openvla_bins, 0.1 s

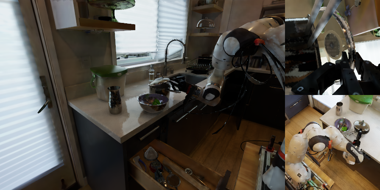R 200 -107 993, -87 -45 19, 34 -84 -43, 17. Camera 417, 0 -93 -36

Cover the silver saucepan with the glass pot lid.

128 128 128 128 128 128 0
